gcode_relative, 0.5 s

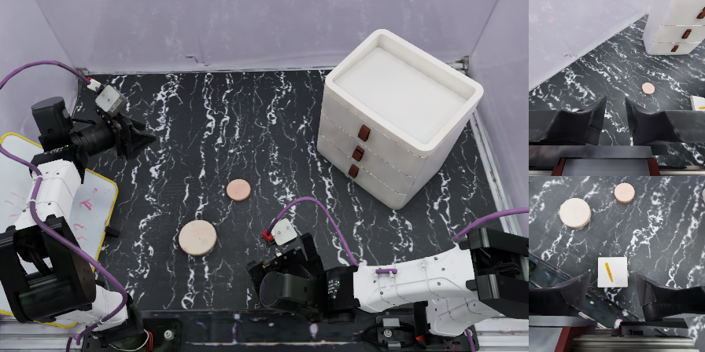R 123 -2 71, 72 40 -57, 48 -88 -1, 90. L 389 279 201, 64 -71 -27, -74 -67 2, 40. Camera -180 0 950, 51 2 -86, 0 -100 -3

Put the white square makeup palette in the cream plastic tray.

T1 G91 G1 X0.8 Y0.5 Z0.7 A-0.3 B0.0 C-0.1 S91.1
T2 G91 G1 X0.0 Y0.0 Z0.0 A0.0 B0.0 C0.0 S39.7
